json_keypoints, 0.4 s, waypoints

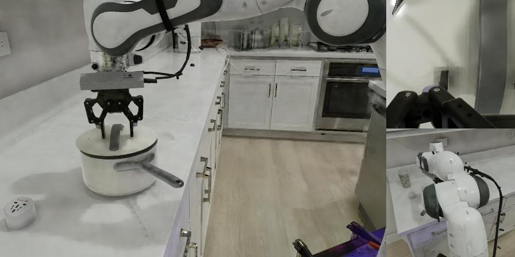R 498 479 133, 0 -1 -100, 28 96 -1, 64. Camera -272 630 449, 84 -40 -37, -43 -90 0
{"arm": {"points": [497.9, 480.2, 252.6, 485.6, 438.6, 133.0, 509.5, 519.3, 132.1]}}

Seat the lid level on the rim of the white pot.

{"arm": {"points": [498.3, 481.2, 275.5, 482.4, 428.9, 156.1, 513.6, 531.0, 154.9]}}
